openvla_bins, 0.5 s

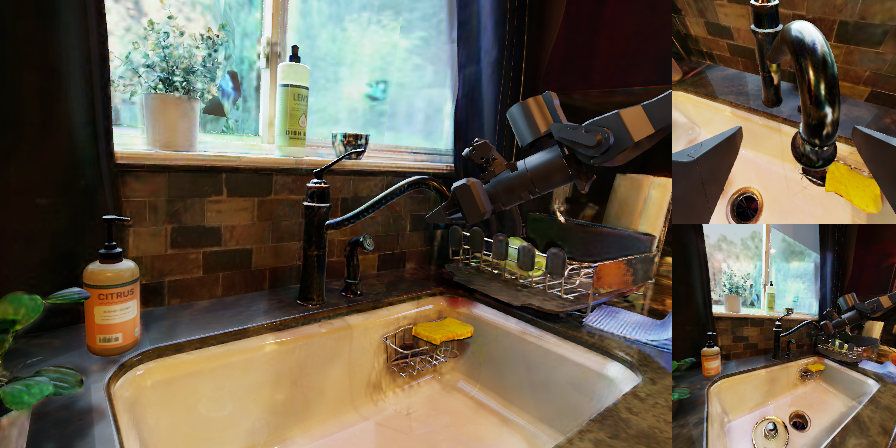R 178 -15 658, -74 36 57, 56 -12 82, 86. Camera 303, 7 -98 -19

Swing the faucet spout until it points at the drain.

107 136 99 126 125 128 255
